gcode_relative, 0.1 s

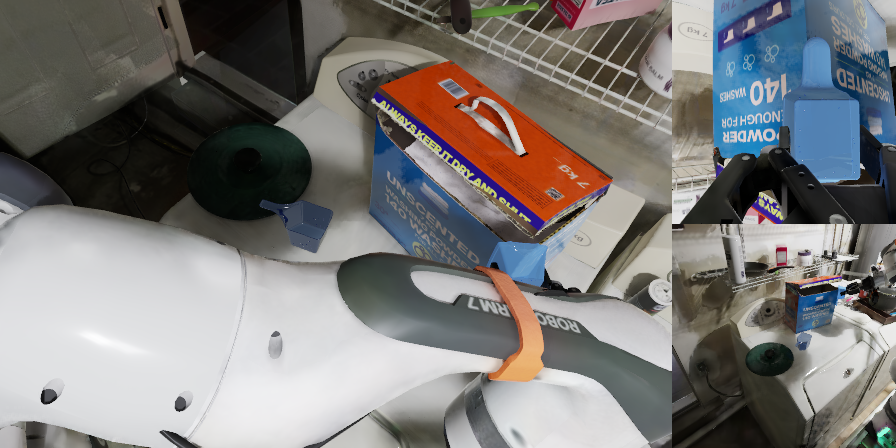R 560 -306 229, 70 56 -44, -62 78 2, 56. Camera 195 -335 801, 39 36 -85, 68 -73 0

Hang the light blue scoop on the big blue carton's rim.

G91 G1 X-0.2 Y0.6 Z-2.3 A0.0 B0.0 C0.0 S15.2
